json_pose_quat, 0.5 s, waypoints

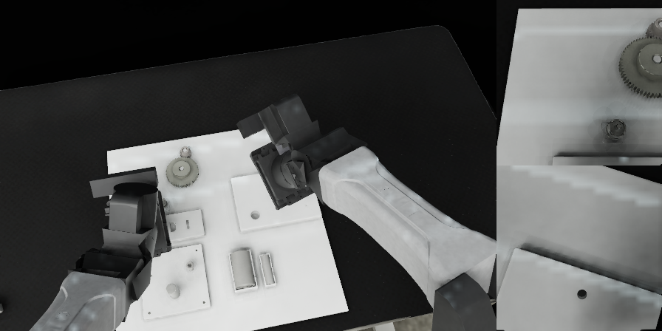R 421 -128 62, 40 12 -91, 28 -96 0, 27. L 417 117 28, 66 -1 -75, -3 -100 -1, 32. Camera 145 -1 763, 44 -10 -89, -22 -98 0
{"right": {"position": [0.421, -0.128, 0.062], "rotation": [0.031, -0.967, -0.138, -0.213], "gripper": 0.027}, "left": {"position": [0.417, 0.117, 0.028], "rotation": [0.000, 0.935, -0.015, 0.353], "gripper": 0.032}}

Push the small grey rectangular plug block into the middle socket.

{"left": {"position": [0.423, 0.117, 0.086], "rotation": [0.026, 0.911, -0.002, 0.411], "gripper": 0.031}}
